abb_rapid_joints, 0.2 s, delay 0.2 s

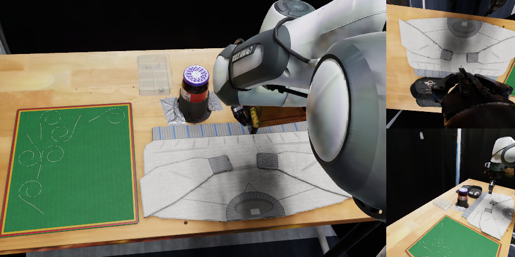R joints 1 9 -2 -135 2 146 -13, 512 -14 120, 0 0 -100, -16 99 0, 1. Camera -8 214 856, 57 -10 -81, -6 -100 8
MoveAbsJ [0.7,9.0,-2.1,-135.1,1.6,145.9,-12.6], vmax, fine, tool0;
g_MoveTo 0.5;

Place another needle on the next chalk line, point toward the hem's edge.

MoveAbsJ [0.7,23.1,-2.7,-124.3,2.2,149.0,-8.3], vmax, fine, tool0;
g_MoveTo 0.4;
